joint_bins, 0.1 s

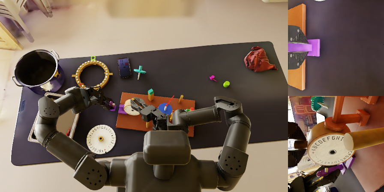R joints -71 -30 111 -115 93 10 52, 423 138 159, 68 60 -43, -58 79 19, 18. L joints -107 58 -145 -88 -139 7 43, 431 286 48, -7 -50 -87, 99 -13 0, 16. Camera -47 52 1351, 39 2 -92, 1 -100 -2

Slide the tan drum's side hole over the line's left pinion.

128 128 128 128 128 128 128 0 126 129 127 123 127 123 124 0
